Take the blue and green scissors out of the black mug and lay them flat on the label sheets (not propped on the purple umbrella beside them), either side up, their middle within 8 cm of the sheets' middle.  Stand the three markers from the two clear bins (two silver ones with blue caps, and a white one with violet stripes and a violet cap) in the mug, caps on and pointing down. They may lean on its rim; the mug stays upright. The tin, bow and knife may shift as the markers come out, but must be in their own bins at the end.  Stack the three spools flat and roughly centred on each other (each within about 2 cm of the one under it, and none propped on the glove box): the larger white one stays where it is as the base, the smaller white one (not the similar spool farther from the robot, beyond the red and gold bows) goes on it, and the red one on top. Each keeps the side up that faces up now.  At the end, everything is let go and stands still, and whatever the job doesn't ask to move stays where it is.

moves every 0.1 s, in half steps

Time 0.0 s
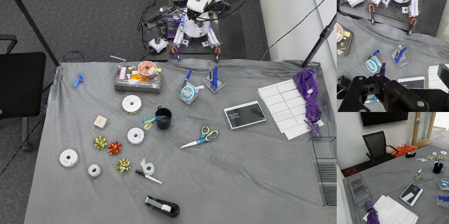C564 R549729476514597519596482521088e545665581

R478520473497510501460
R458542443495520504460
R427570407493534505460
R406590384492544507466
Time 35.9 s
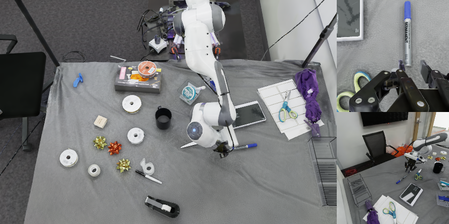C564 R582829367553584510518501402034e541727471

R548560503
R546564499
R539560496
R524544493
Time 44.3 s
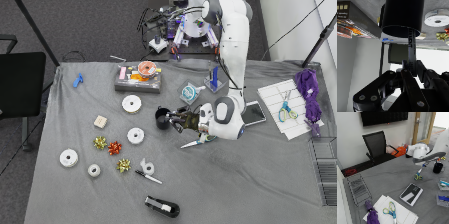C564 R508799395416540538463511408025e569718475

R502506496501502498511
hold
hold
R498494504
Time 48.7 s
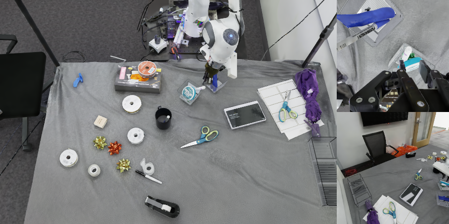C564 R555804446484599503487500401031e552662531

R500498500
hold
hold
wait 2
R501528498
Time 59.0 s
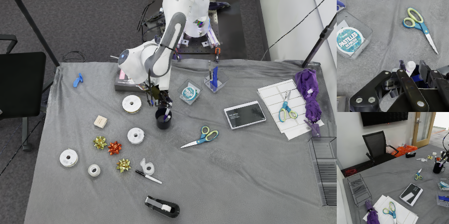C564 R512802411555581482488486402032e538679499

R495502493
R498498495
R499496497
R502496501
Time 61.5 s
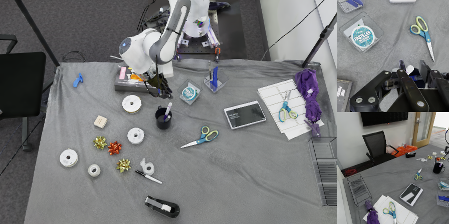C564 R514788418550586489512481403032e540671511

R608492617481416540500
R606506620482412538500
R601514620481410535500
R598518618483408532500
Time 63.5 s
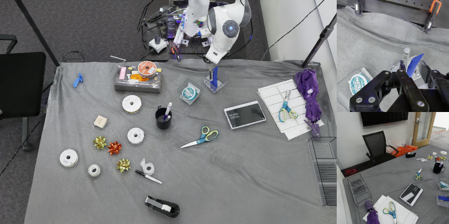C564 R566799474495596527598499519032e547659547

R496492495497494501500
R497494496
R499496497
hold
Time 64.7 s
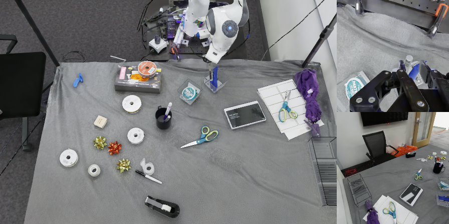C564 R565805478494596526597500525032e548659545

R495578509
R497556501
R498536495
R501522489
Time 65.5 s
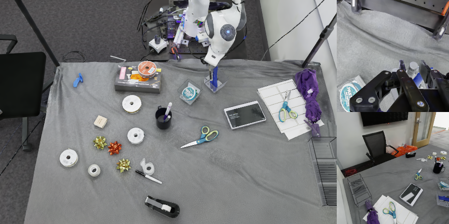C564 R564812480493596525597500526030e550660539

R501508494500500500468
R503506495500500500472
R503502495500500500482
R503500495501502498486
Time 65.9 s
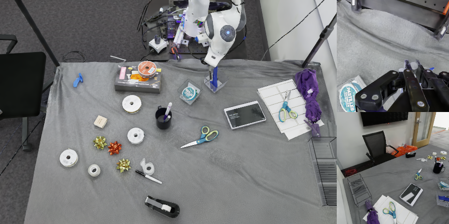C564 R564813479493596525596500526014e551660538

R503500495501502498486
R502500496501502498486
hold
hold
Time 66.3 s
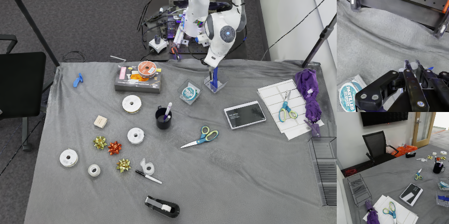C564 R564813479493596525597500526014e551660538

hold
hold
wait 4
R497482510
R496466516
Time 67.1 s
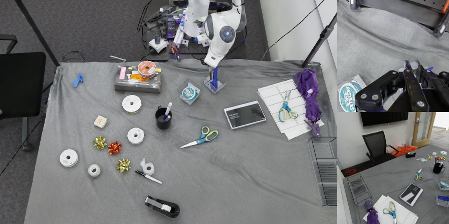C564 R564813479494596526597500526014e550660539

R493434530
R490402540
R487370545
R483350550
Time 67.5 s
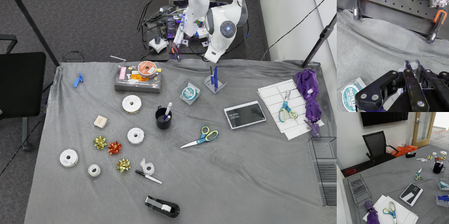C564 R564803482495596529597497525014e546660549

R480326541494498503490
R476312532493496505490
R429342494492484511490
R384380458493472517490
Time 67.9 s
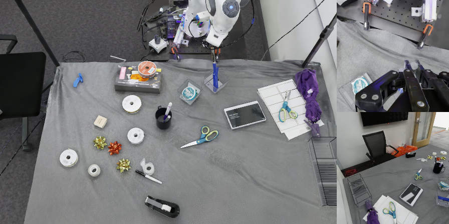C564 R561779484494596527595498530014e538662570

R342430431498462521490
R324464417503456524490
R317482409506454526490
R317488405510452528490
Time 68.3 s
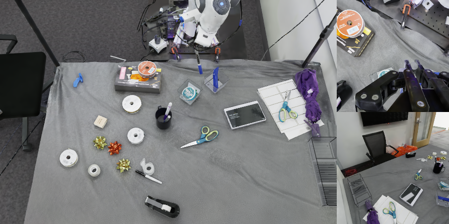C564 R538772473480595523586506550014e539662568

R319490397511450526490
R322490391513450527490
R321488389513450527490
R321486389514452528490
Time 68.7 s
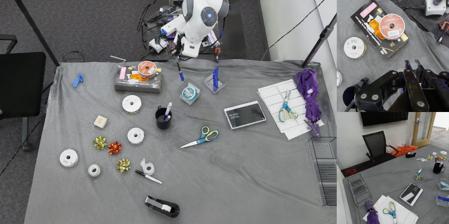C564 R513771459465591521570510570014e541660554

R330490377516450529490
R338492366518448530490
R381506341522448530490
R420518319526448532490
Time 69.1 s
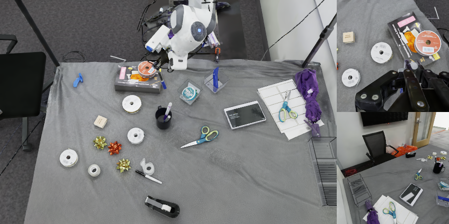C564 R492770442451585518549510587014e544661536

R468528315524452531490
R499534316522456530490
R514532338520464527490
R517522357516470525490
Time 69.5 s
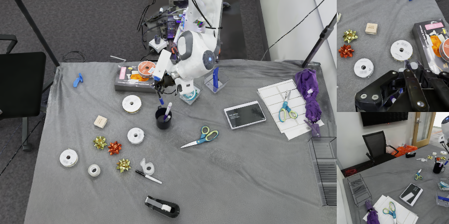C564 R492777419439577516529503596014e550668514

R508510388512478520490
R500498416508482518490
R494486447504490514490
R491478470502494510490
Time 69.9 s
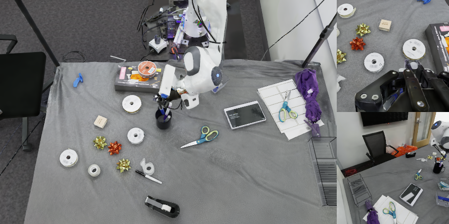C564 R494781408434573514520500598014e553675503

R492474485500498509490
R493474492501498507490
R494476494499498506490
R496480495499498506490
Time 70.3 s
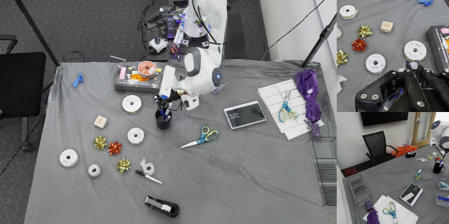C564 R493779406432573514520500598014e553675503

R497482496
R500488500
R502492501
R503496504
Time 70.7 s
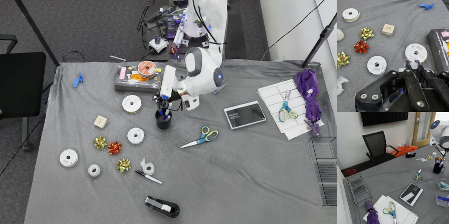C564 R493778406431571513518500598014e553675503

R502498505
R502498505
R502500505
R500500504
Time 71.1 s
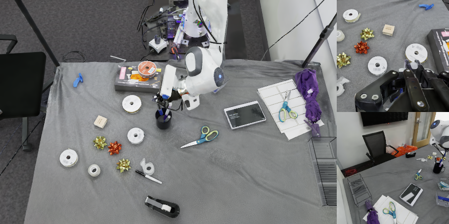C564 R493777406431571513519501598014e553675503

R500502504
R500504504
R502504505
R503502504
hold
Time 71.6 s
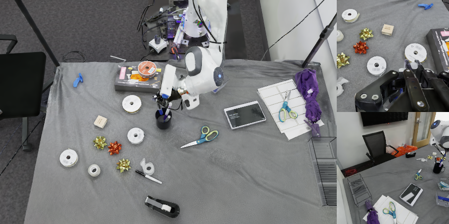C564 R493778406431571513519501598014e553675503

hold
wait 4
R497526489504500500490
R493550478510498498490
R491578479510498498490
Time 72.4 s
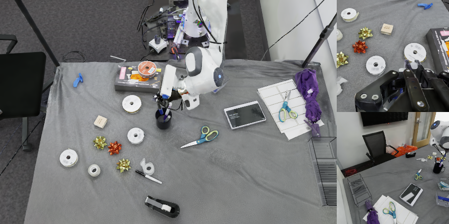C564 R493779407431571514519499598014e553676502

R489600478509498500490
R488604476
R488596476
R491578475
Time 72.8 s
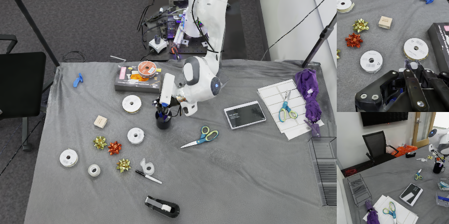C564 R492793407431571516518496598014e554681496

R492562473
R494540474
R495524475
R494514477
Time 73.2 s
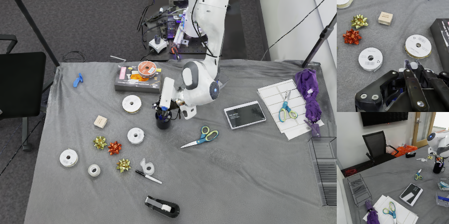C564 R492798407431570516518495598014e554684493

R494510477
R495510479498502499518
R496510482498502499518
R498510487499502497518
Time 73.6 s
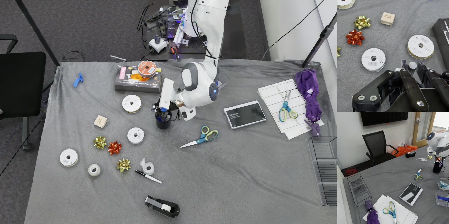C564 R491798404430570515518496598027e554685492

R501510494499502497509
R503506499
R504502502
R504498502
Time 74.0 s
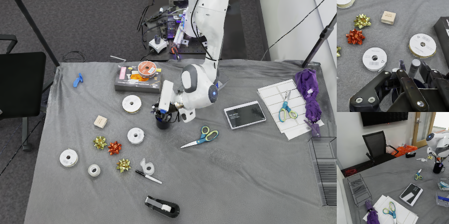C564 R491799404431571516519497598032e554686491

R503496504
R503496504
R503498504
R501498503
R501496503
R501496503
R501496503
R501496503
R501498503
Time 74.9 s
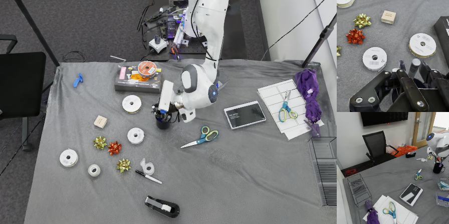C564 R491799403431571516519497598032e554686491

R501498503
R500498504
R500498504
R500498504
R500500504
R502500505
R502502505
R500500504
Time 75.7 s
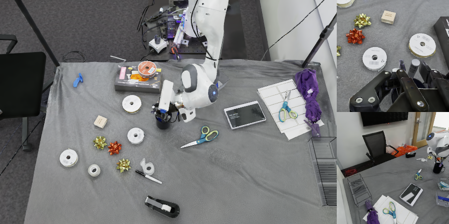C564 R491799404432571516519496598032e554686491

hold
hold
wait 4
R514468496
R526434494
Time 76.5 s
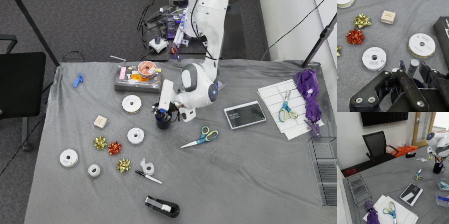C564 R492798404432571516519497598032e554685492

R531414464497504494540
R530406435491508486540
R512428384483518473540
R490454345475526462540
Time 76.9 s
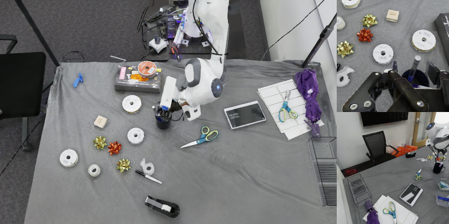C564 R497785395440579513523502597059e552683494

R460526345472536451533
R436594357471542444524
R427660404476542444514
R426698440478538447500
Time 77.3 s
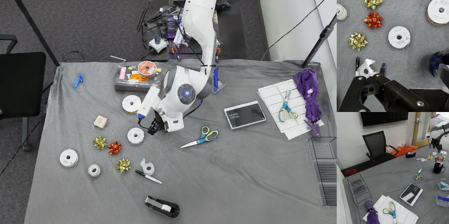C564 R490792380468594510544506590088e541694485

R436700463480534453500
R447684476481530458500
R461650479483526464500
R468624479485520469500
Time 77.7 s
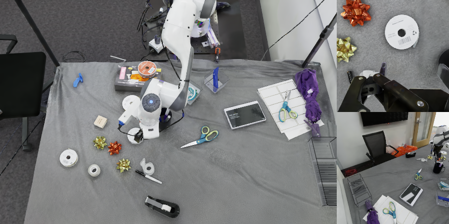C564 R482818380490599505559502581088e529707481

R478592477487516477500
R483574477490512481500
R492550477492506489500
R496534478497502494500
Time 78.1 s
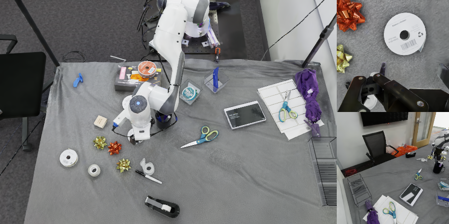C564 R479827380499600501564499577088e523713480

R497522480
R499518481
R499518486
R498520490
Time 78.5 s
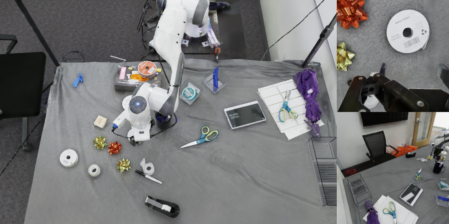C564 R479827378499600500564500577088e523714479

R497520494
R497516496
R496508498
hold
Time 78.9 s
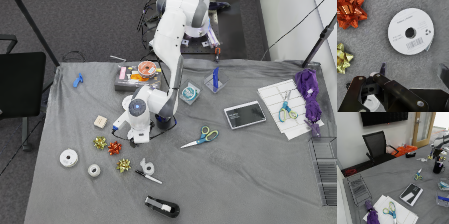C564 R479830377500600501564499577088e522717478

R500494500
R502492501
R504494502
R503498504
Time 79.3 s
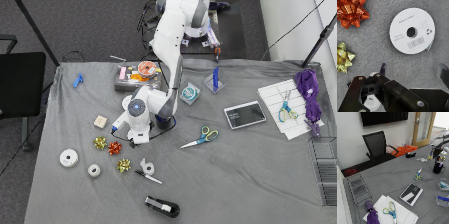C564 R479830377500600501564499577088e522718478

R502498505
R502498505
R502498505
R502498505
R502498505
R502498505
R502498505
R502498505
R502498505
R501498503
hold
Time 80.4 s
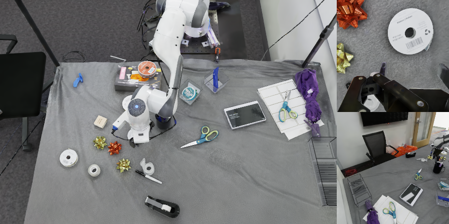C564 R479829378500600501564499577088e522717479

hold
hold
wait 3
R496526500
R489550503
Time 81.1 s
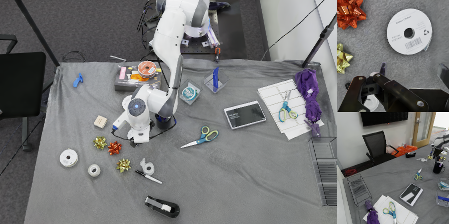C564 R479830378501600502564498577088e522717479

R485572503
R478588502
R470574505
R465552506
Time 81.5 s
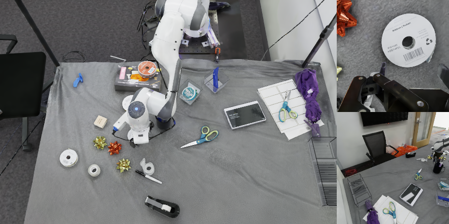C564 R478839381501600503564498577088e521721478

R460528508
R460512508
R460506511
R462508516
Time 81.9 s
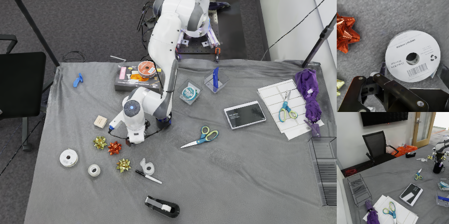C564 R472841384500600502564498577088e518722479

R465508518
R466506521
R477502513
R487500507
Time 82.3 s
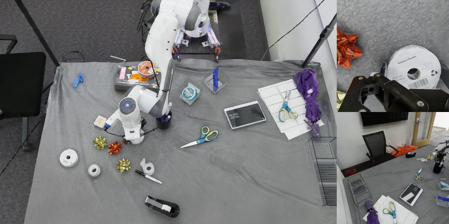C564 R468842386500600502564498577088e517722480

R495498502
hold
hold
hold
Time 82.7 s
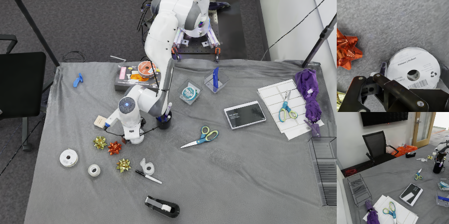C564 R468842387500600502564499577088e516721480

R499500497497500501472
R499500497497500501472
R500500500498500499475
R500500500500500500478
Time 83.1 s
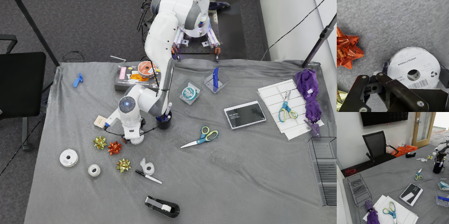C564 R468842386500600500564500577082e516720480

R500500500500500500478
R500500500500500500478
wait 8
R499476502
R500452504
R495428538500504500490
R492412575500508500490
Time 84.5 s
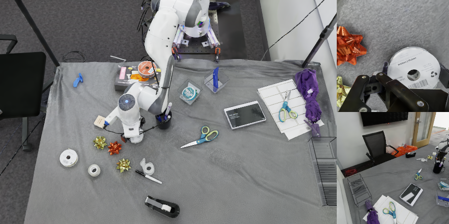C564 R467837387500600499564501576082e517716482

R485422630503514499490
R481438671503518499490
R483462688501518498490
R490478688501516498490
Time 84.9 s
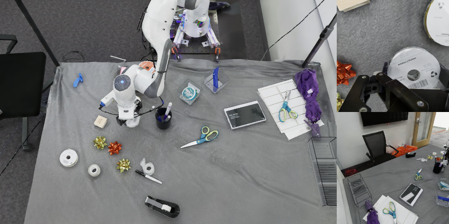C564 R462829407500600500570500571082e517699490

R498488665501514498490
R502490637500512500490
R504488598500508500490
R503488570497506501490
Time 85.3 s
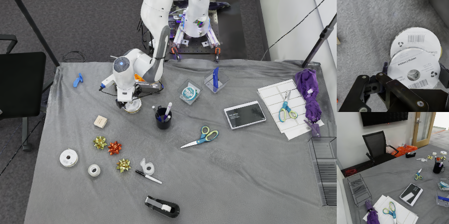C564 R461829428500600501575499566082e517688498

R503488538
R500490516
R497492501
R494492494
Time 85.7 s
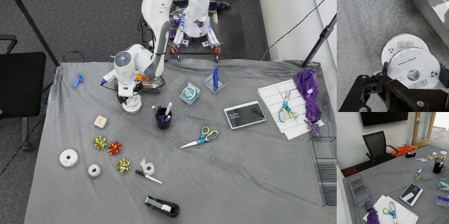C564 R462828432500600500575500566082e518686501

R493494492
R494498494
R496500495
R496502495
R496502495
R496502495
R496502495
R497502496
R496502498
hold
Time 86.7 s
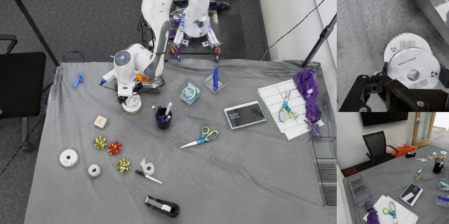C564 R462827431500600499575501566082e518685501

hold
R500504500
R500504500
R500504500
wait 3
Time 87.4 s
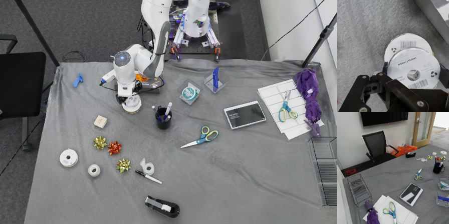C564 R461827431500600500575501566082e517686501

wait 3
R498520504
R492542507
R492554507
R492560502
